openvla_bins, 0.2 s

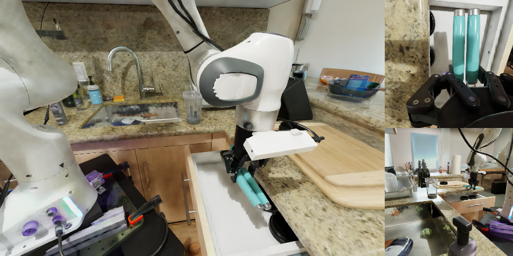R 141 138 445, -1 88 48, -97 10 -20, 48. Camera 512, 0 -89 -46

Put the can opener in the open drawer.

127 160 143 127 129 129 23
